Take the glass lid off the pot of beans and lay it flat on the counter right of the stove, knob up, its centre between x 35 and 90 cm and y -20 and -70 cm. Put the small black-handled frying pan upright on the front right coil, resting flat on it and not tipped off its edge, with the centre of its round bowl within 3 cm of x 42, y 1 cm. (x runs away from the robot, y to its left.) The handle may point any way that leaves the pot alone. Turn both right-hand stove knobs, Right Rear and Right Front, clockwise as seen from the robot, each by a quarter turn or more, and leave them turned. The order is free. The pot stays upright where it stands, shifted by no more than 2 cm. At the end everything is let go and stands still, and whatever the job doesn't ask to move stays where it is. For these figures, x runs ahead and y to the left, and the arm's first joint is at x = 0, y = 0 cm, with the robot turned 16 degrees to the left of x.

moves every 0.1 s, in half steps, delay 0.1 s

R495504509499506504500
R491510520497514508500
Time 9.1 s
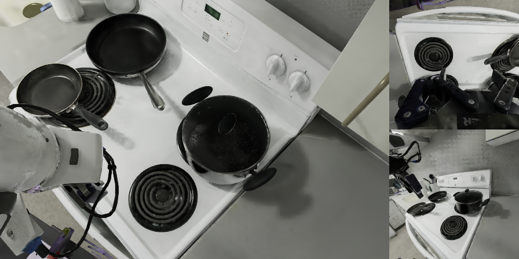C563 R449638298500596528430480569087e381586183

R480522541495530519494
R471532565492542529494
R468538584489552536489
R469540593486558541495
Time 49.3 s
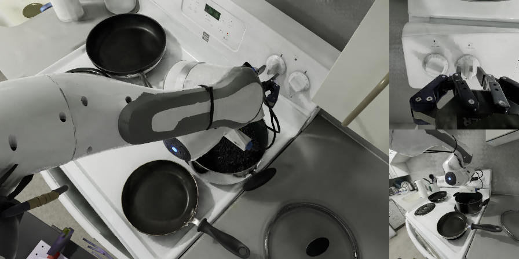C563 R549653369564527572425500567036e432582267

R507498507
R508498503
R507498503
R503498506
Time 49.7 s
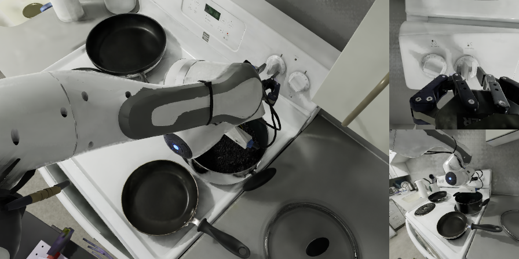C563 R550652369564527572425501566036e432583268

R499502508
R499502508
R501502504
hold
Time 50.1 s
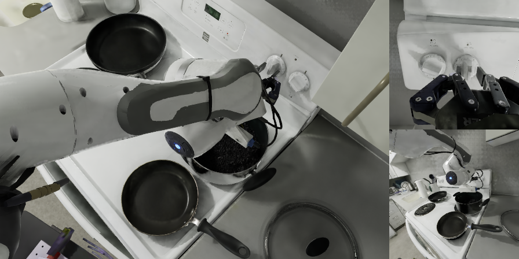C563 R550653371563527572425500566036e432583269

hold
hold
hold
hold
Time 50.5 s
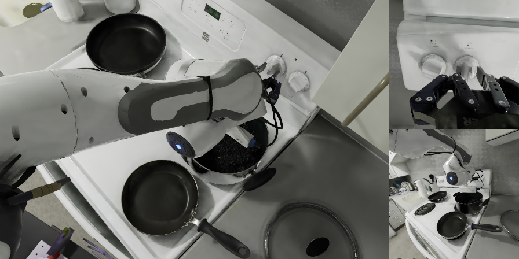C563 R550653370563527572425500566036e432583269

hold
R500498500500500500486
R500498500500500500486
R500498500500500500478
R500500500500500500492
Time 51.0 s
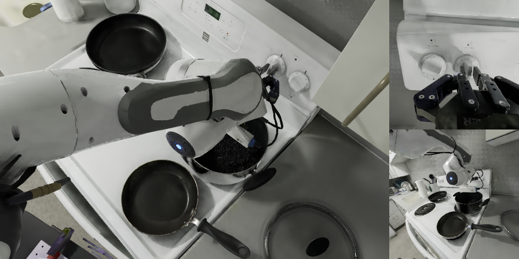C563 R551652371563527573425500566021e431584269

R500500500500500500487e484504514
R502500498500500500495e480504517
R500502500500500500486
R502502498500500500488
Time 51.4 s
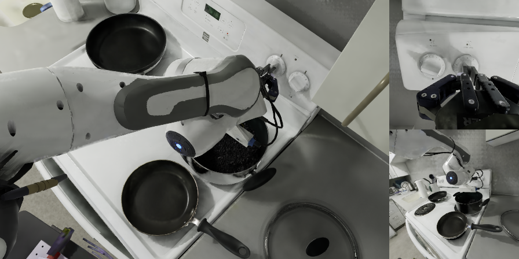C563 R550652371563527573425500566012e430584270

R502502498521508521488
R502500498541516545488
R502502498563526572490
R502502498580532589490e514496486
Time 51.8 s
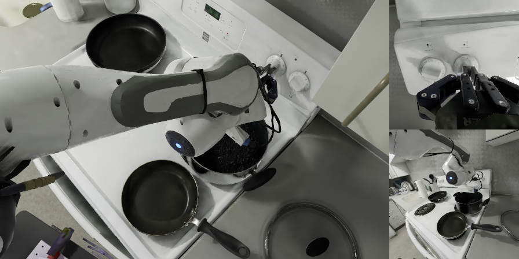C563 R550652371563527573431476569012e430584270

R504502497590538602490e516496486
R504502497595540607490
R504502497595542609490
R503502495595542609490
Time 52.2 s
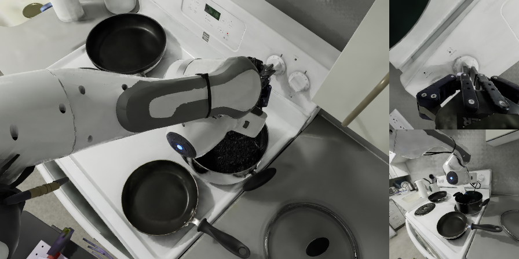C563 R550652371562527573474419552011e432583268

R505502495593542608490
R505504495590542606490
R505504495573536586490e509500495
R505504495556528567490e504502499
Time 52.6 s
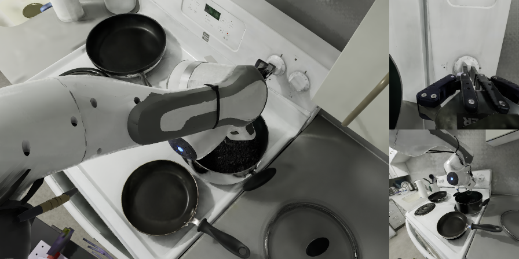C563 R550652371562526574530405508011e435583265

R505506495532518542490
R505506495517512522490
R505506495508508511525
R505506495503506506525
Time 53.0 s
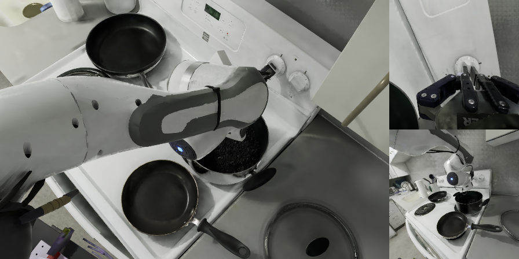C563 R550652371562526574545411494011e435583265

R505506495503506504525
R502506498501504504514
R498504502
R497502505
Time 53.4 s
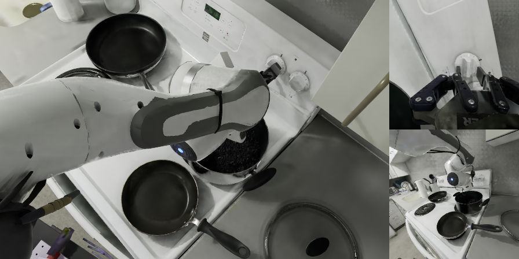C563 R551653370563526573546412492036e435583265

R497500505
R497498505
R497498505
hold
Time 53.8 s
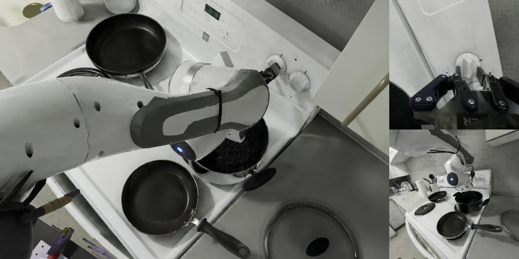C563 R551653370563527573547412492036e435583265

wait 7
R495498491
R487494484
R470486462
R451478442
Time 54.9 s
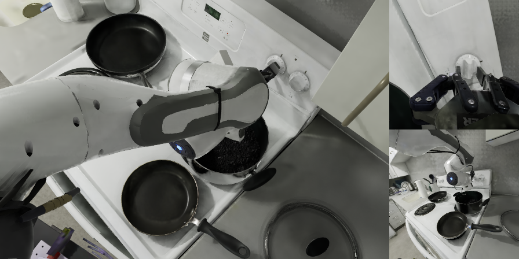C563 R550653370563528573547412492036e435582264

R437472428
R430466419
R433466429
R441472440
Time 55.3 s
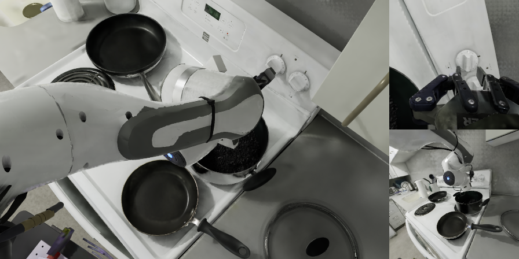C563 R545650363563528572548412493036e432578259

R455482458
R467490470
R475496481
R480496485
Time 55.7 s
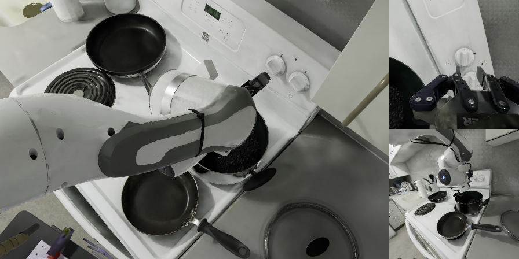C563 R542648359563529572548413493036e429575254

R482496486
R484494486
R484492488
R488490490
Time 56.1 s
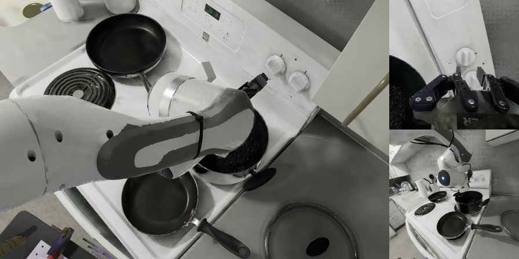C563 R541649359563528572547412493036e428575253

R491492493
R495494497
hold
R503502504
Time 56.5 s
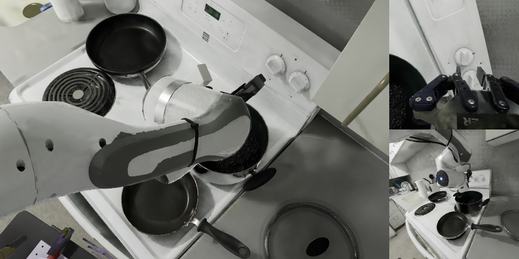C563 R539647357563527573547412492036e427574251

R505504505
R505504503
R505504503
R505504503
R505504503
R505504503
R505504503
R505504503
R505504503
R505504503
R505502503
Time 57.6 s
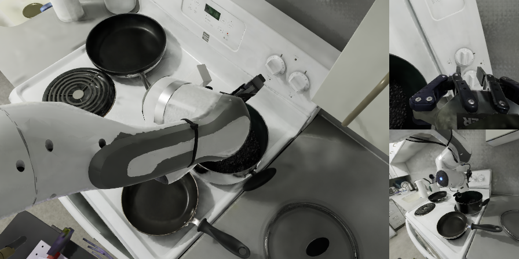C563 R539648357563527573547412492036e427574251

R505500503
R505498503
R502498502
hold
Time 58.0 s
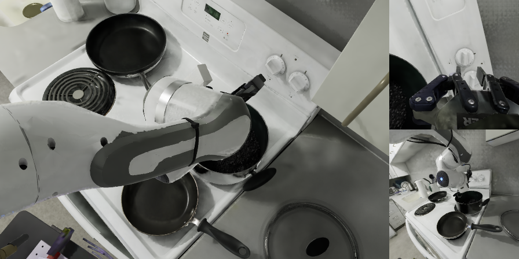C563 R539648358563527573547412492036e427574252

hold
hold
hold
hold
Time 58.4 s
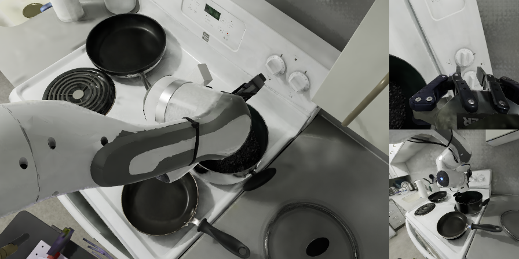C563 R539648358563527573547412492036e427574252

done
